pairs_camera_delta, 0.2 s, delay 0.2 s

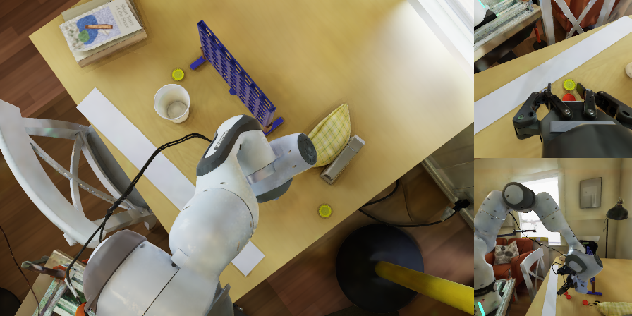R -69 69 1247, -63 26 73, -21 -96 16, 66. Camera 1266, 0 -12 -99

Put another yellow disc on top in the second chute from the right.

position x=-11 y=-11 z=+8 rotation rx=+1.6 ry=-4.6 rz=+1.1 grip=-1
